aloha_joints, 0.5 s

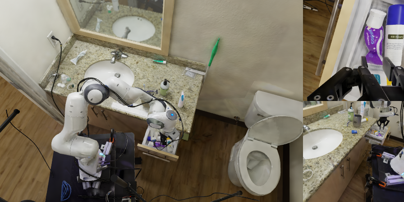R joints -13 47 -63 -125 45 128 -15, 491 88 -29, -15 -17 -98, 3 98 -17, 32. Camera 406 -275 1332, 2 45 -89, 100 -4 0
[-0.229, 0.828, -1.104, -2.183, 0.783, 2.228, -0.260, 0.36]

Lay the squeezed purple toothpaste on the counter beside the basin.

[-0.262, 0.822, -1.015, -2.237, 0.819, 2.339, -0.353, 0.50]
